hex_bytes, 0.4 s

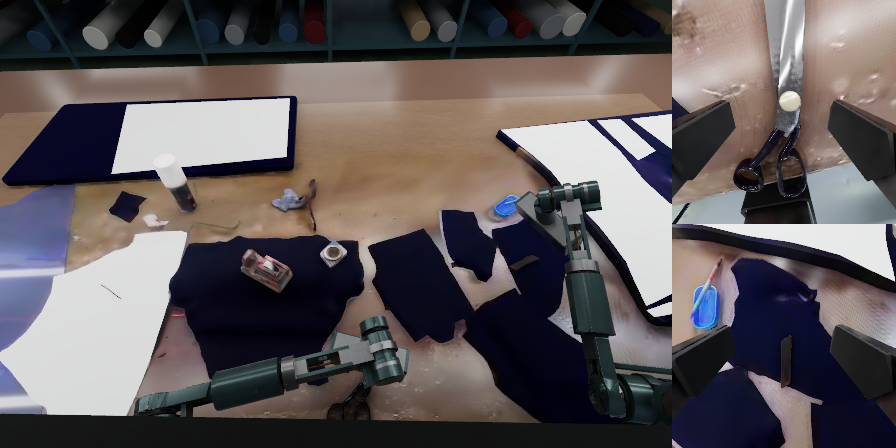R 567 691 506, 55 79 28, 44 1 -90, 80. L 67 794 189, 2 100 0, 97 -2 -26, 74. Base. Head 0 52. Camera 834, 0 79 62, 100 0 0

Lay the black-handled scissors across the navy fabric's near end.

7F97FF80980080080002D81E7F58068168458055C6800800800800800
